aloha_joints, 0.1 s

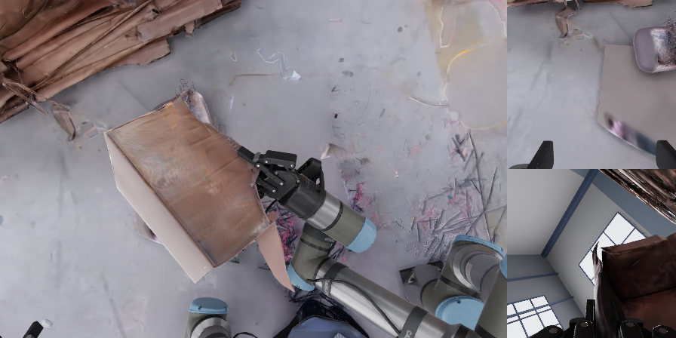R joints -37 -109 -109 57 77 140, 552 36 513, 74 61 29, -39 73 -55, 16. L joints -27 -65 -84 -110 67 60, 350 543 546, 45 -2 -89, 1 -100 2, 88. Camera 511 -35 1110, 2 9 -100, -27 -96 -10
[-0.476, -1.130, -1.457, -1.912, 1.177, 1.040, 1.00, -0.645, -1.906, -1.896, 0.988, 1.347, 2.444, 0.19]

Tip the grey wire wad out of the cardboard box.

[-0.476, -1.130, -1.457, -1.912, 1.177, 1.040, 1.00, -0.728, -1.837, -1.886, 0.855, 1.446, 2.288, 0.00]
